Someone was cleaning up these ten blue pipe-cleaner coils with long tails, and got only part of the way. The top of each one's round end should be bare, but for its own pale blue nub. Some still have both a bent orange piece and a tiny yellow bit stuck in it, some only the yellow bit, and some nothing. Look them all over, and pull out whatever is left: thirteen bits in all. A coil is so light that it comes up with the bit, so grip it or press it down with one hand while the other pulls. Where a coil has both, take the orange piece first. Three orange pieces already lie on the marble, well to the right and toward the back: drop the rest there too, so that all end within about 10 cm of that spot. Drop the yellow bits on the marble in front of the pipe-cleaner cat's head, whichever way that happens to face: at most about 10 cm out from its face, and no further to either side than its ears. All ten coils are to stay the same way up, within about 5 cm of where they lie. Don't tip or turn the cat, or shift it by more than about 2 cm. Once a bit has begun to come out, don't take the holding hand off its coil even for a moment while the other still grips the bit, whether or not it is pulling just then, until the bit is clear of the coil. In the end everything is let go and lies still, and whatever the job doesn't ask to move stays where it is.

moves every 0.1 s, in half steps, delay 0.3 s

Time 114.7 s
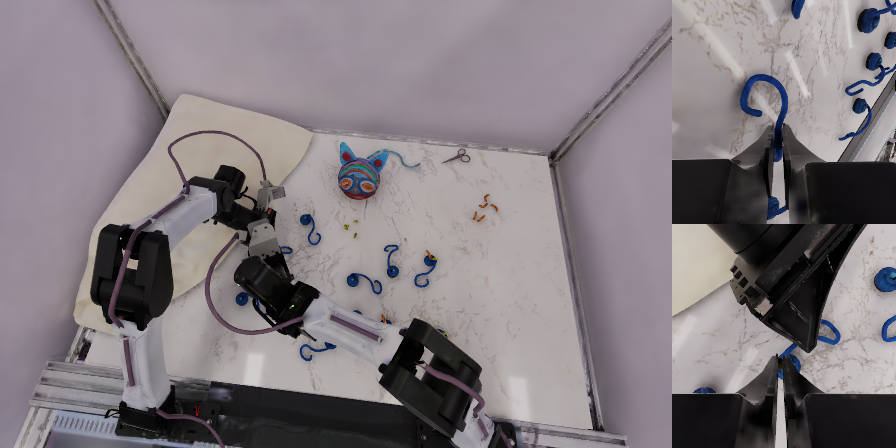C564 R466695323467552579593501538004 L472707329573567486556429457017

R563484503489494492496 L491484507
R577500515486490488496 L482468515
R586514520482488485496 L473450524
R581520516482486485496 L470448527
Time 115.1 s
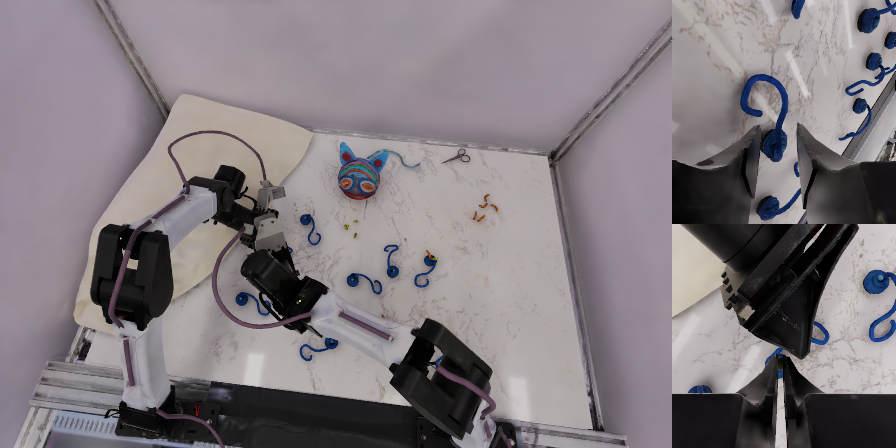C564 R469692324466553578593503538004 L471707329573567486556429457030

R579522517482484485496 L475446520502502502500
R575522513482482487496 L485448508503504504500
R575522513482480487496 L506450499507506507500
R579522517482482487496 L520452499514508510500
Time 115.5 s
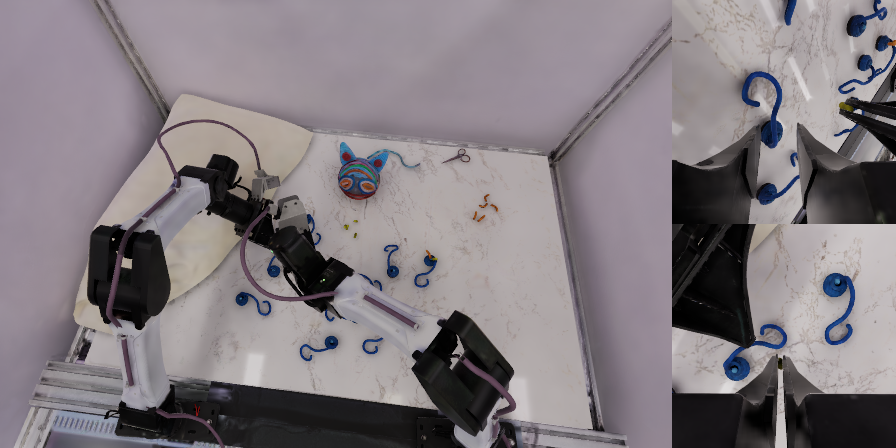C564 R481692331467558574592504538004 L469701333573567488557430456030

R582522518480480487496 L538460494520508511492
R580522518480480489496 L556456494528508512492
R571518518482480490496 L562452497534506509494
R566518523485480492496 L563460499536504509500
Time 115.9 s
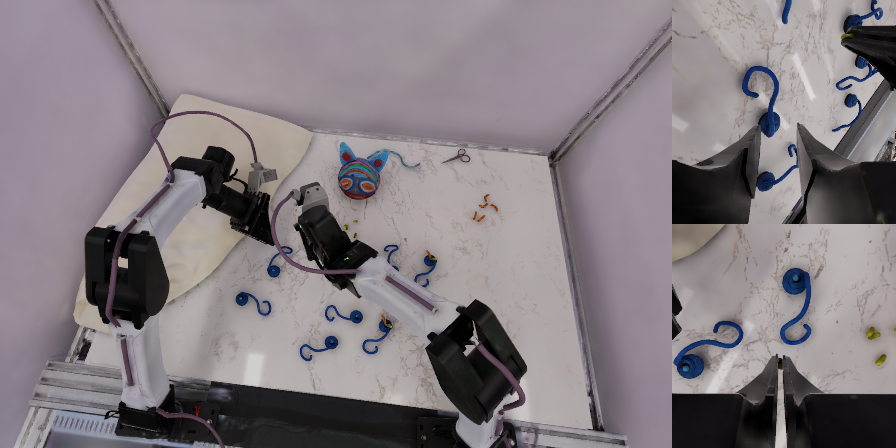C564 R493695338467565568591504541004 L468697334571570488559433454029

R562524523485478492496 L563472505536502511500
R560534521482478490496 L562482507536500511500
R563552519480480491496 L568482506538500511500
R565566515478480489496 L571478504540500508500
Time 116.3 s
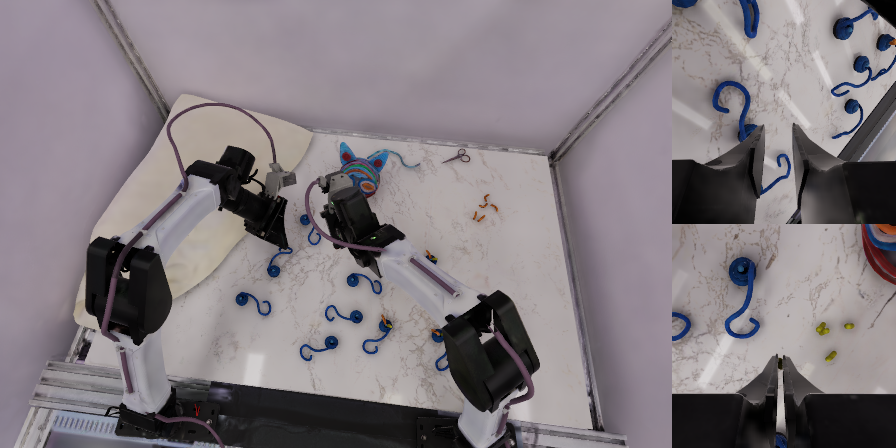C564 R506696344466570563590504544004 L477694331566575492559442444022

R562568509478480491496 L570470508541500506500
R552562508481480493496 L576468507545500505500
R543552504483482494496 L582468506547498505500
R521538495485484496496 L585466503550498507500
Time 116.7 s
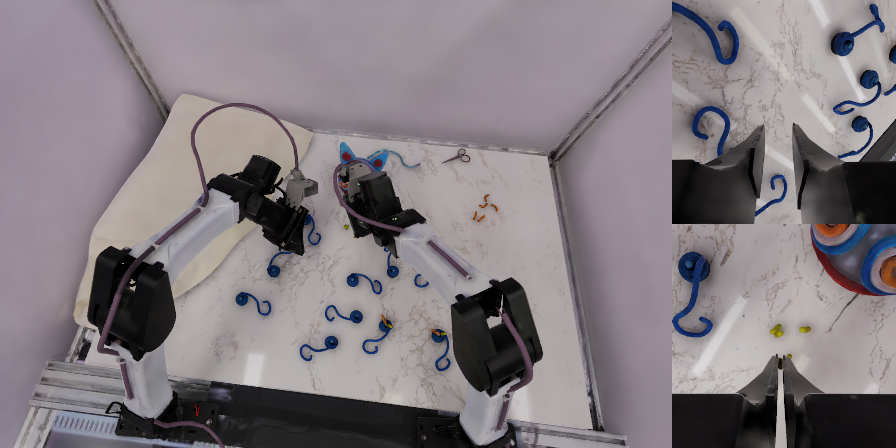C564 R517700350465574557588505547004 L487696328560580500561454436022

R506528489490486498496 L589462503551498505500
R511502480488486498516 L590460505553496504500
R525480478486486498516 L590460505555494502500
R547470473481486497514 L590458505555494502500
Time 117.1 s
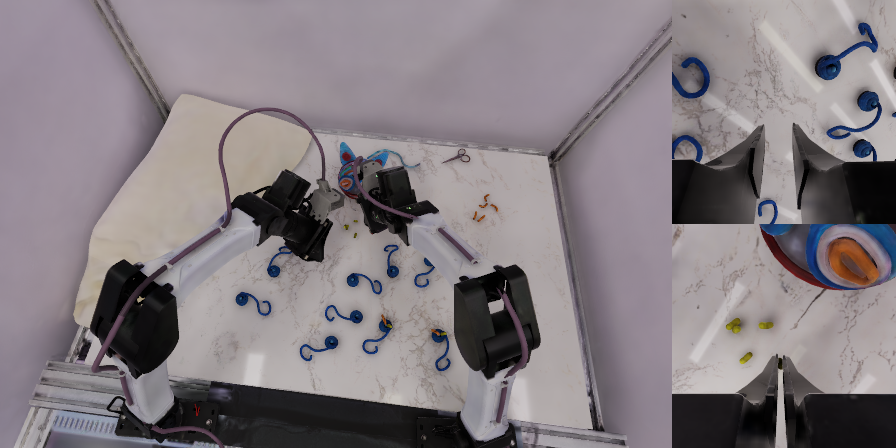C564 R525705353465577553587506550004 L498696324556582511560469427022

R562462471479486497500 L592458505555494500500
R565466460477484497500 L592458507553492500500
R561464450477482497500 L594462508550492499500
R551468446477482495500 L595468512548490499500
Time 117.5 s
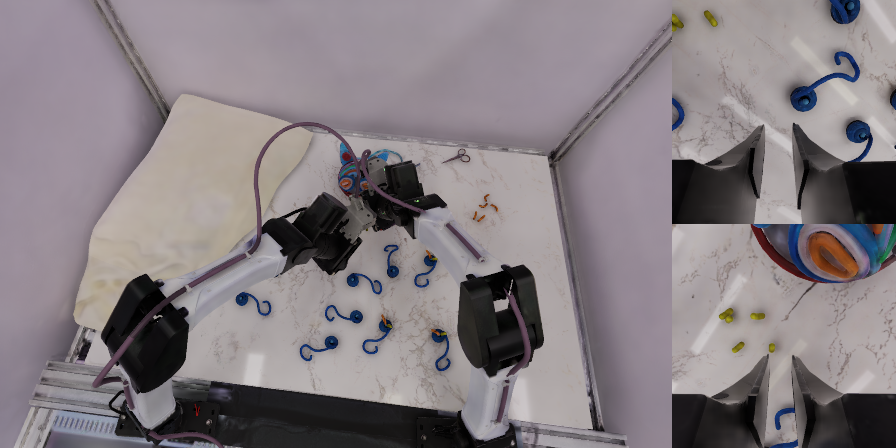C564 R529703353463579548585508552018 L511696319551582525559488420022

R542468441479482495500 L601474515546490499500
R534466440481482495500 L606478519546490499500
R531468439481484495500 L606478517545490501500
R529468439483484494500 L601474515542492500500
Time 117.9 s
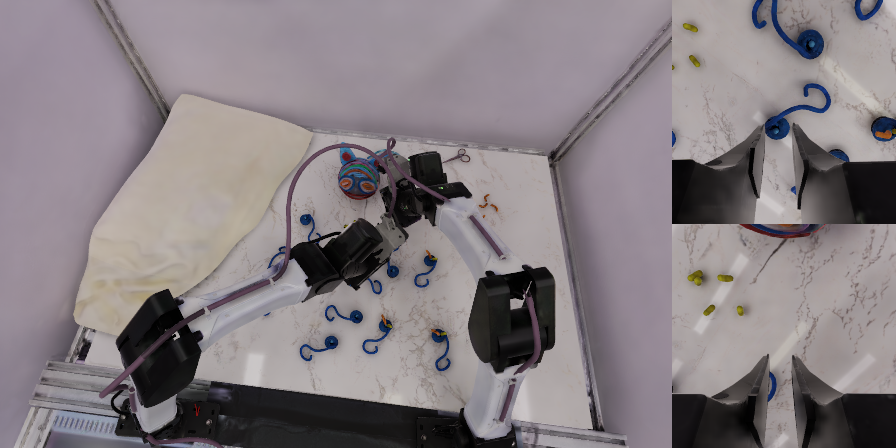C564 R540700350464584540584511553018 L524694315550577540557506418022

R529470439483486494500 L601470515542492500500
R529470437483486494500 L599468514545492501500
R529472439485486494500 L597470512545494501500
R531474439483486492500 L596476508545494503500
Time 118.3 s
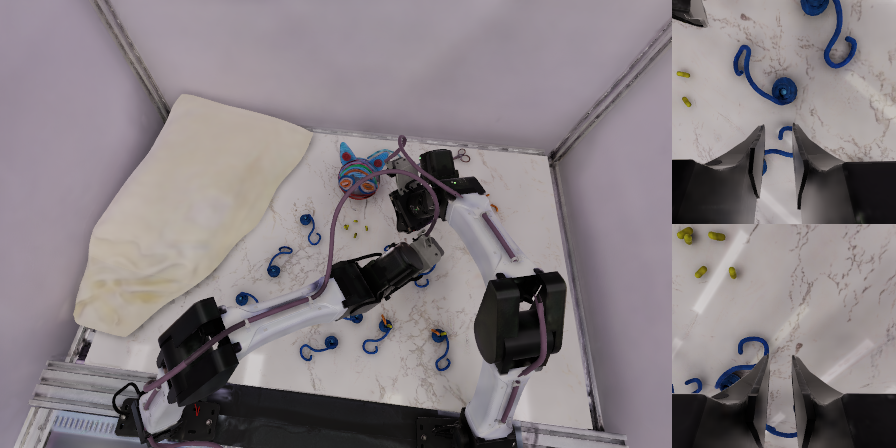C564 R546698345466588532583512555018 L539695314547571552557521420022

R533476438482486490500 L592482505545494505500
R535480438482486490500 L588482507545494505500
R527482449487488492500 L556484508535494505500
R528490455487488492500 L538496509531494505500
